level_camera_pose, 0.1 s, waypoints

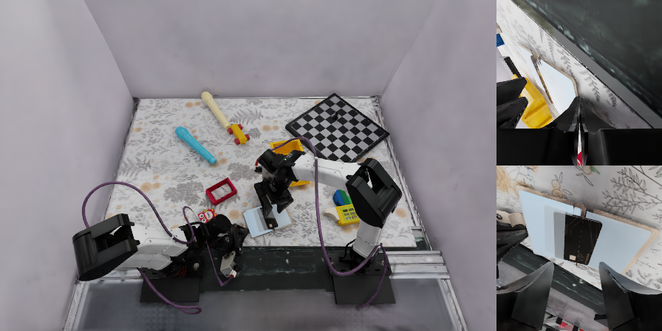R 76 904 372, -31 94 -12, 85 33 42, 55. L -13 942 306, 73 67 12, -66 74 -10, 0. Camera 953, 0 85 53, 100 1 0
R519726343469594488585533542055 L497736327573567512434574490000

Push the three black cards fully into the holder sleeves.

R519729341470594484586534539054 L496736326574567511434574490000
